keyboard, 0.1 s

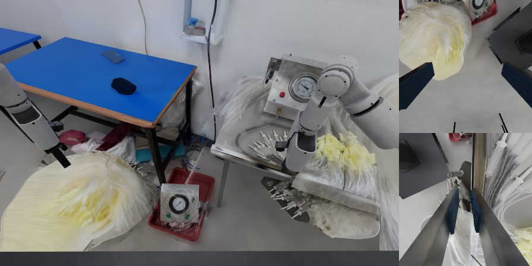R 287 539 351, 1 100 -1, 38 0 92, 15. L -436 472 352, -1 100 -4, 77 -2 -64, 94. Base. Camera 601, 0 73 68, 100 0 0

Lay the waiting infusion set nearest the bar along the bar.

R> a14 w18 e3 x1
